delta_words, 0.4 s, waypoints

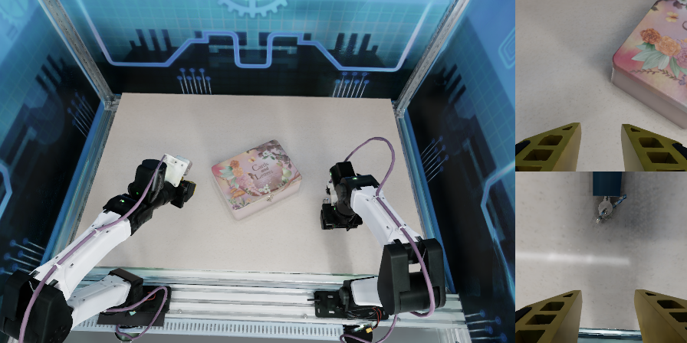R 234 897 328, 0 100 0, 100 0 5, 39. L -210 818 431, 33 68 65, 89 0 -45, 31. Camera 965, 0 87 50, 100 0 0

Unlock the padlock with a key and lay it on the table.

done
